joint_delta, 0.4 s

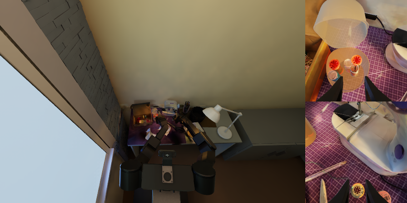R joints -45 25 49 -64 -46 14 35, 612 -129 67, 60 48 -64, 62 -78 1, 21. L joints 36 12 -33 60 1 54 -49, 599 41 80, 73 27 -62, 35 -94 0, 29. Camera -95 61 1216, 63 3 -78, 3 -100 -2

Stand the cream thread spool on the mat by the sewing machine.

R502490504503506497496510 L504503501494500502502501
